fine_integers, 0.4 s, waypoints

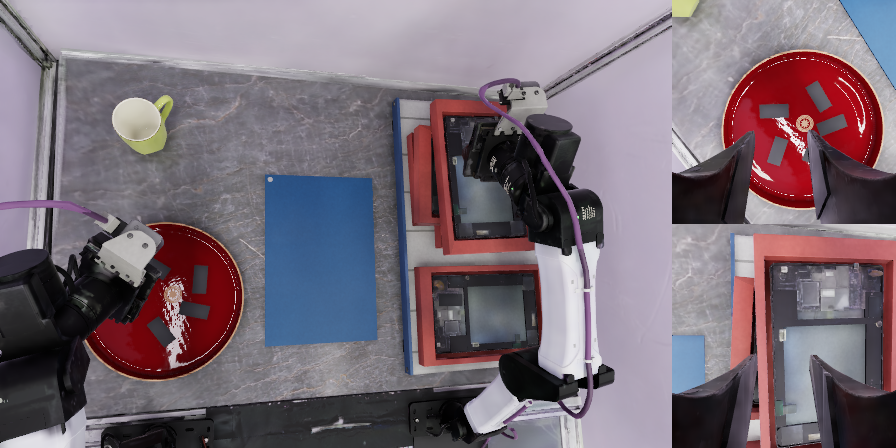R 533 -248 256, 71 -9 -70, 3 -99 16, 41. L 324 313 229, 57 -39 -72, -56 -83 0, 41. Camera 307 171 900, 13 -23 -96, -1 -97 23
53257,-24839,25643,27693,1433,11498,4090,32395,31318,22933,26102,-7937,10426,4067

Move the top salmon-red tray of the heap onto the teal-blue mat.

51609,-23747,14995,29519,1069,10208,4454,32399,31252,22967,26066,-7940,10438,3980
